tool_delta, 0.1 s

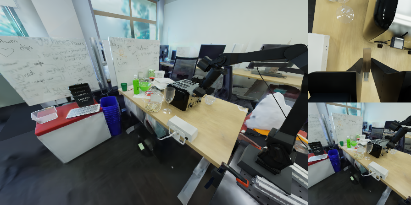R 293 276 545, -18 94 30, 65 -12 75, 9. Camera 476, 1 53 85, 100 -2 0

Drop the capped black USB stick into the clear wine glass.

R552492480499514504494
